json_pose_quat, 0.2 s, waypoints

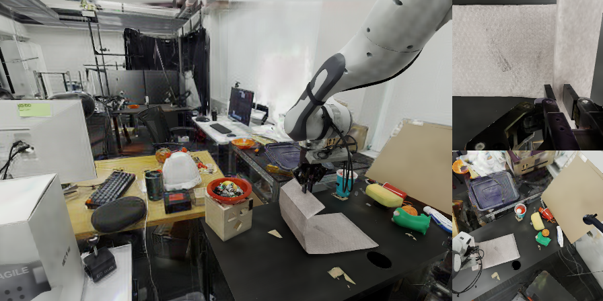R 588 -77 211, -3 -3 -100, 50 87 -4, 14. Camera 245 601 618, 72 -61 -35, -64 -77 1
{"arm": {"position": [0.588, -0.077, 0.211], "rotation": [0.010, -0.258, -0.966, 0.018], "gripper": 0.014}}

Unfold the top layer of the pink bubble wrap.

{"arm": {"position": [0.600, 0.020, 0.203], "rotation": [0.019, -0.132, -0.977, 0.167], "gripper": 0.000}}
